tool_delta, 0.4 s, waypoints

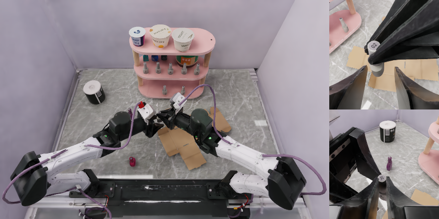R -23 699 436, -83 2 56, 56 0 83, 13. L -28 748 429, 82 18 54, 55 0 -84, 46. Camera 966, 0 84 54, 100 0 0

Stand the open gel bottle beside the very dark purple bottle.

R499500500500500500487 L504498506503502500501
